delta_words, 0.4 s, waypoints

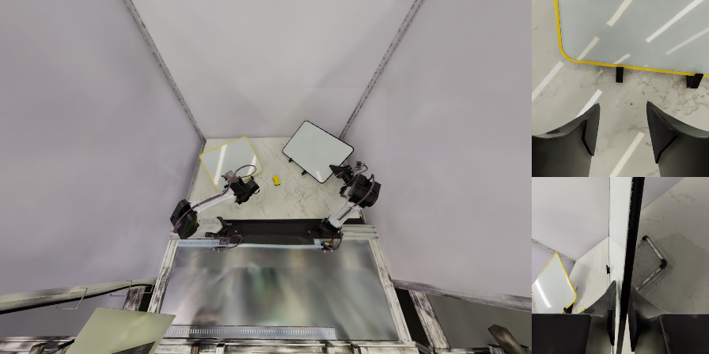R 419 822 551, -32 -4 95, 61 76 24, 10. L -207 831 403, -49 55 68, 79 -6 61, 55. Camera 949, -2 86 50, 100 2 0

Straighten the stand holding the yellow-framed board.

R right 3 down 2 away 3 cw 1 tipright 1 close 4 L right 0 open 1
